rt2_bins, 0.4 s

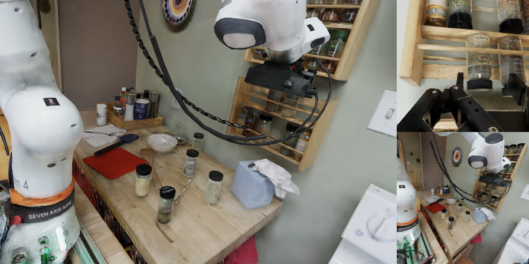R 575 -245 431, 81 10 -58, -12 99 0, 59. Camera -99 -521 510, 70 62 -36, 70 -69 17

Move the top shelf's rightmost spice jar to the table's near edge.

0 143 130 125 128 128 128 82
